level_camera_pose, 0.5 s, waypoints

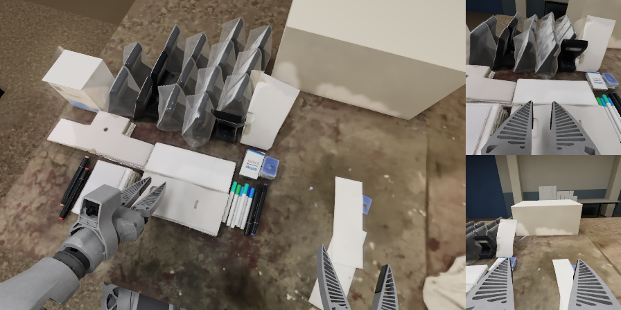R 257 485 -37, 25 37 90, 96 5 -28, 119. L -173 597 133, 29 67 68, 95 -9 -31, 35. Camera 710, 4 94 34, 100 -5 0
R564621241525537590596505472119 L457649283529567568595491469035

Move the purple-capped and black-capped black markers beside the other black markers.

L506652273529567569595491469035
